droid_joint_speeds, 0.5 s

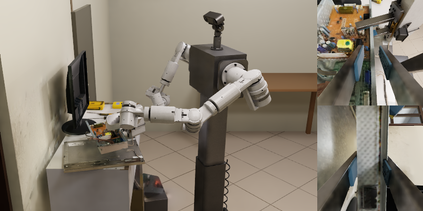R joints -61 99 33 -81 -45 43 -28, 576 43 90, 92 37 -10, 9 4 100, 30. L joints -152 -82 137 -42 89 -77 -111, 555 119 124, -4 -75 -66, -99 -3 10, 25. Torso joints 396. Base. Camera 896 1741 849, -29 -89 -34, -95 31 0

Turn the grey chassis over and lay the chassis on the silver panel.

[0.00, 0.00, 0.00, 0.00, 0.00, 0.00, 0.00, 1.00, 0.09, 0.29, 0.03, -0.78, -0.02, 0.03, -0.64, 0.73, 0.000, 0.000, 0.000, 0.000]
